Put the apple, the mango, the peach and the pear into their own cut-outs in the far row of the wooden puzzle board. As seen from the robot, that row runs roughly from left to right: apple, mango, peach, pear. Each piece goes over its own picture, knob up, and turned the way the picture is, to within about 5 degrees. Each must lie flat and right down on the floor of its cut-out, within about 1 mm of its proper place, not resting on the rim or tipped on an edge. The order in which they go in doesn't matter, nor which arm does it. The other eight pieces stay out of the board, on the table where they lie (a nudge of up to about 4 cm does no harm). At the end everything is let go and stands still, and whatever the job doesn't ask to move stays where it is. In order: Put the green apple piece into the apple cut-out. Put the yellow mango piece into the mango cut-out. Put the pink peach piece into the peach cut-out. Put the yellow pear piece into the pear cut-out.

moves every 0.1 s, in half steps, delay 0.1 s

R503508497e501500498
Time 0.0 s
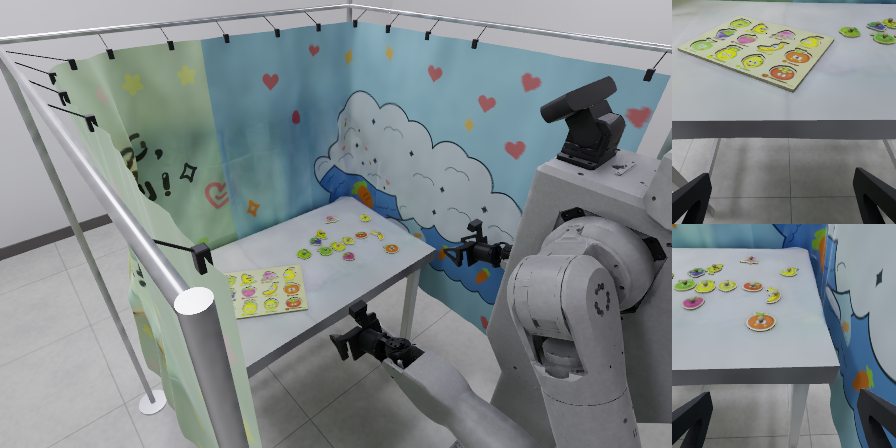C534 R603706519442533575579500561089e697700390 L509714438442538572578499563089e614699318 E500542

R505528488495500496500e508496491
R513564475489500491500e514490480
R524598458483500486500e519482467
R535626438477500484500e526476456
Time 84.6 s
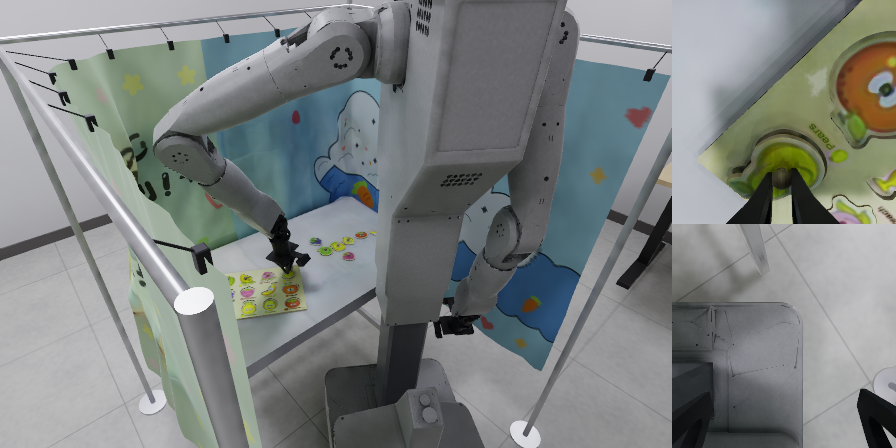C534 R609795501495592538599500511089e610641449 L462735520511599509446513417012e415594465 E517569

L496506494
L497508497
L500510496
L500508496
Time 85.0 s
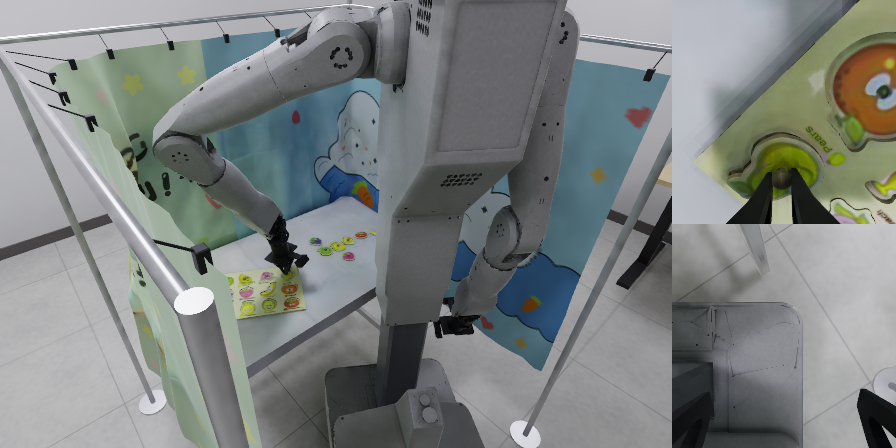C534 R609795501495592538599500511089e610641449 L461736520511599509446514417012e415594464 E517569

L500508496
L502504501
L505502509
L502496505499500502514
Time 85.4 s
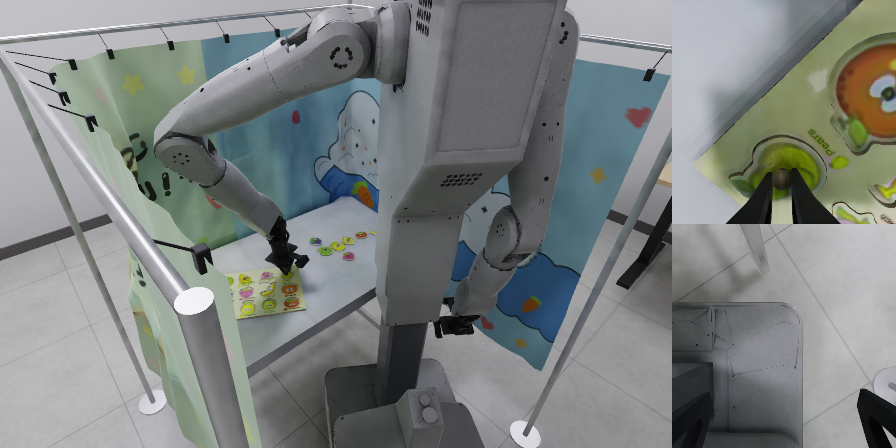C534 R609795501495592538599500511089e610641449 L461737520511599509446513417012e415595465 E517569

L499492502500498500505
L498486499500498500506
L497482501
L498470504502500501513
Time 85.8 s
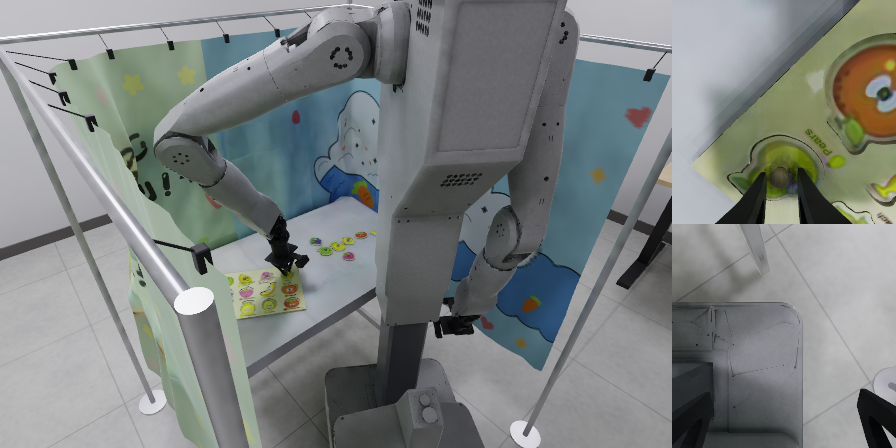C534 R609795501495592538599500511089e610641449 L461736520511599508446513417020e415594464 E517569

L501460503500500500512
L500470500499500502507
L497486503
L500496504
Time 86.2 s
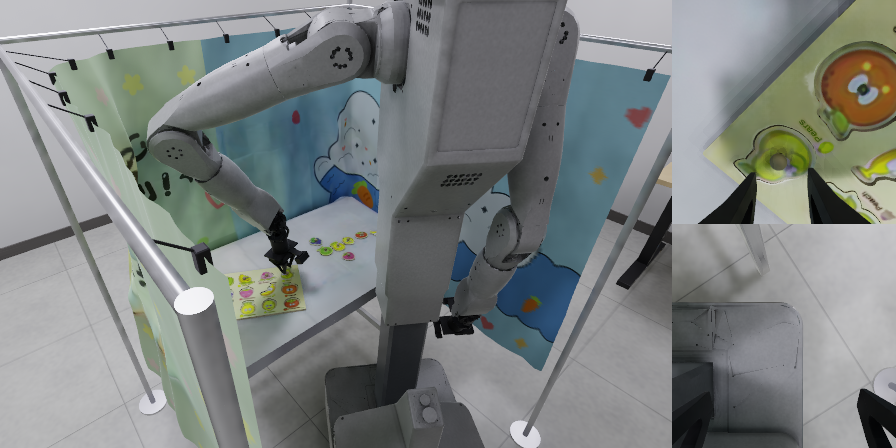C534 R609795501495592538599500511089e610641449 L461731518511599507445512417032e413591464 E517569

L503496503
L503496503
L501498503
hold
hold
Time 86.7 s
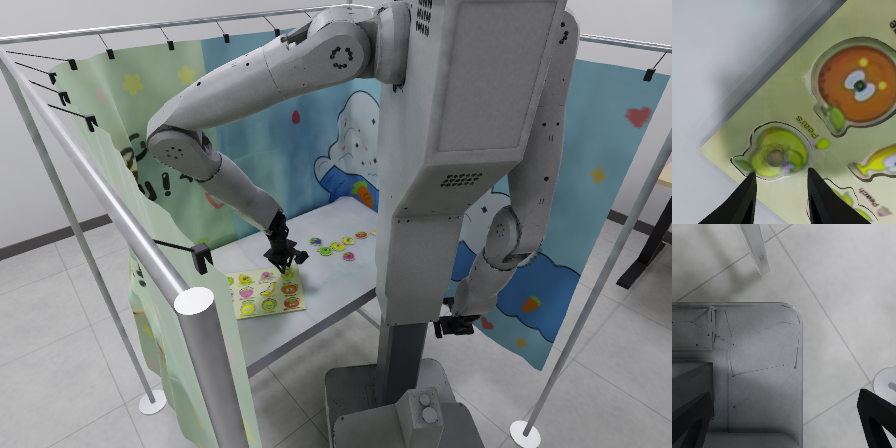C534 R609795501495592538599500511089e610641449 L461731518510599507445512417032e412590463 E517569

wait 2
L500484500
L500472500497498503500
L502452501496500505500
L493440506496500509500
L486430516496500509500
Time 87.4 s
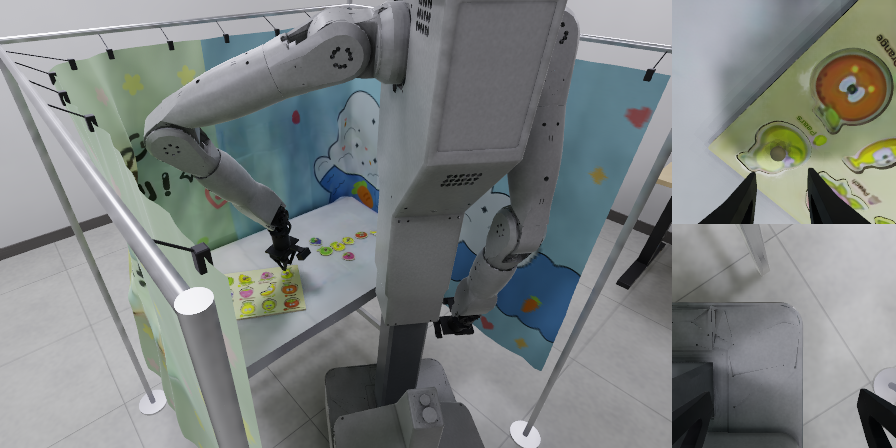C534 R609795501495592538599500511089e610641449 L462726517508600504446508416032e411588463 E517569

L481428522493500510500
L479450523497500507500
L483474523
L487490514499500502500
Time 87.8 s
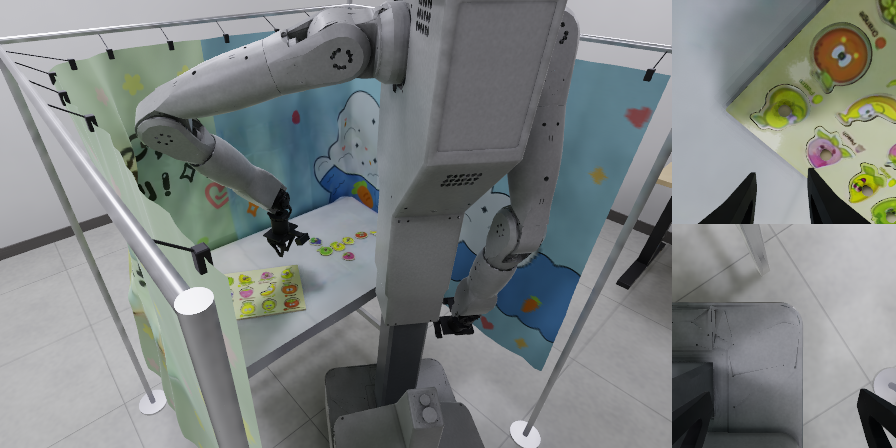C534 R609795501495592538599500511089e610641449 L459715522502600502445502416032e408582464 E517569

L488494508
L488494512498500504500
L488492512
L489492510
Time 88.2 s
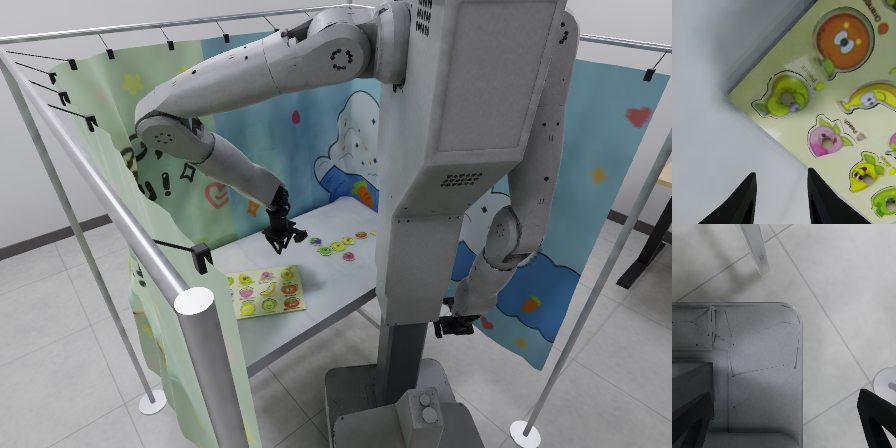C534 R609795501495592538599500511089e610641449 L458714523500600500446500416032e408582465 E517569

L490496507
L495498502
L496498500
hold
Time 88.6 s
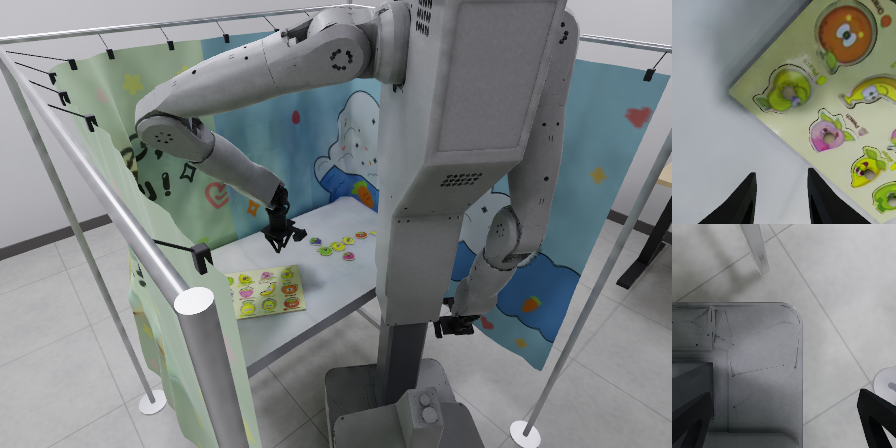C534 R609795501495592538599500511089e610641449 L457714524500600501446500416032e408582465 E517569

hold
hold
hold
hold
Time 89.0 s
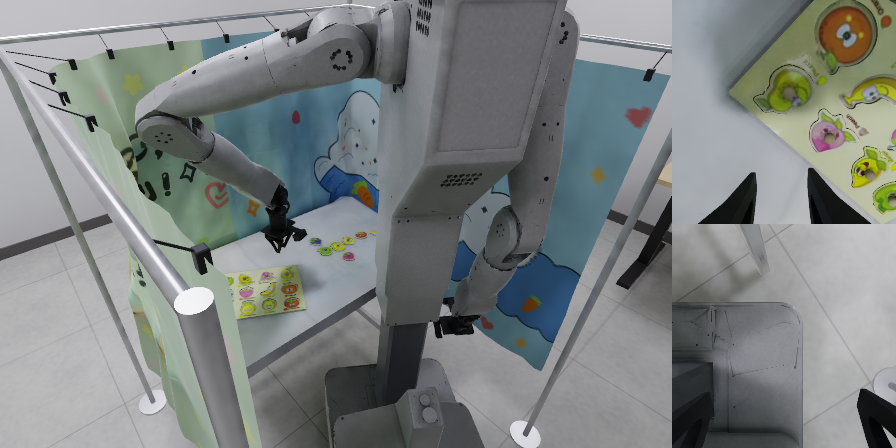C534 R609795501495592538599500511089e610641449 L457714524500600501446500416032e408582465 E517569

hold
hold
hold
hold
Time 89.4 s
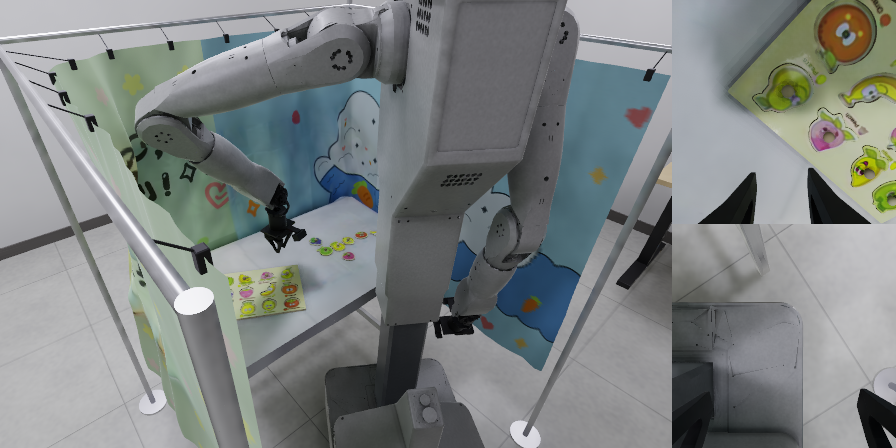C534 R609795501495592538599500511089e610641449 L457714524500600500446500416032e408582465 E517569

hold
hold
hold
hold
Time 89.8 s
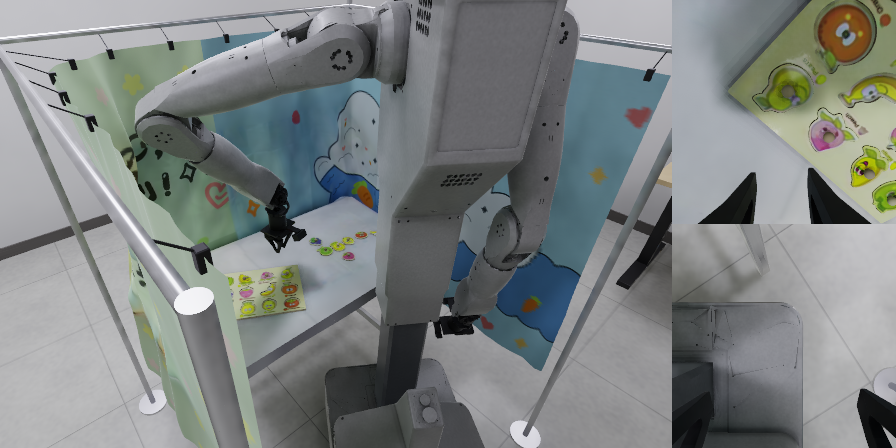C534 R609795501495592538599500511089e610641449 L457714524500600500446500416032e408582465 E517569

done
